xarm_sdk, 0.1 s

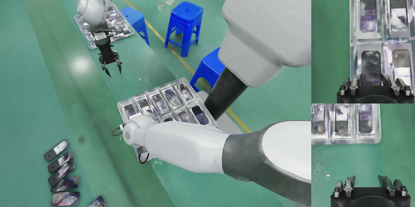R 435 -375 117, 2 21 -98, 99 -11 -1, 54. L 477 -8 46, -2 -20 -98, -99 13 0, 46. Camera 522 177 755, -25 -40 -88, -85 52 0
right.set_servo_cartesian([435.1, -375.2, 117.2, -179.5, -12.2, 83.3])
right.set_gripper_position(516)
left.set_servo_cartesian([476.7, -8.0, 45.7, -179.8, -11.5, -97.5])
left.set_gripper_position(441)

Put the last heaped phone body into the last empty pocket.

right.set_servo_cartesian([435.0, -378.3, 118.3, -179.5, -12.2, 83.0])
right.set_gripper_position(509)
left.set_servo_cartesian([477.8, -14.2, 41.7, -179.7, -11.9, -95.9])
left.set_gripper_position(336)
